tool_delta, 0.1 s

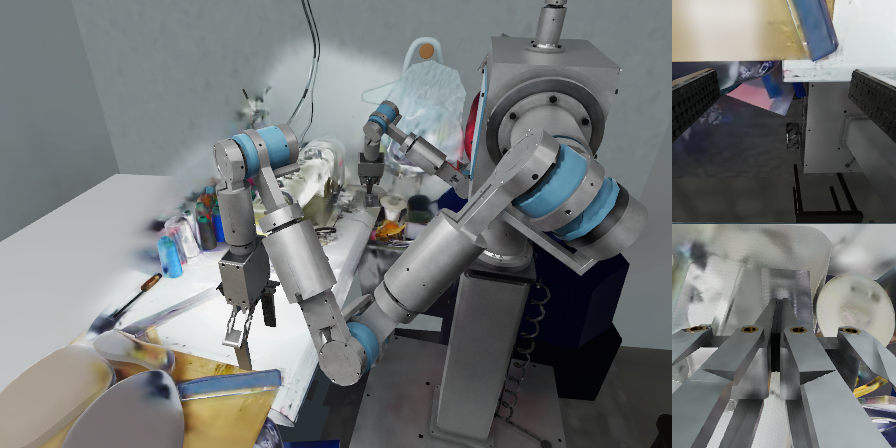R 113 702 1394, 3 81 59, 100 -1 -5, 0. L -138 586 552, 1 100 2, 28 -2 96, 92. Camera 754, 0 52 86, 100 1 0

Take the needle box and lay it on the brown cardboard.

R500500500500500500515 L500500500
